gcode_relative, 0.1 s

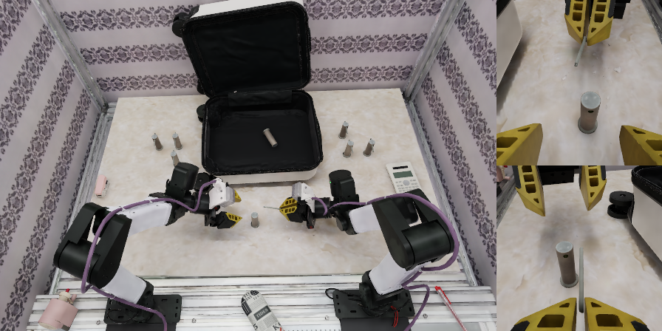R 244 -84 81, 13 95 -30, 99 -15 -3, 3. L 243 47 94, 3 -89 -46, -100 -4 0, 51. Camera -174 -15 977, 54 3 -84, -2 -100 -4

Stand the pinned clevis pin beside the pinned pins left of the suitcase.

T1 G91 G1 X-0.1 Y-0.8 Z-2.7 A0.2 B-0.1 C-0.5 S0.0
T2 G91 G1 X0.0 Y0.0 Z0.0 A0.0 B0.0 C0.0 S51.5
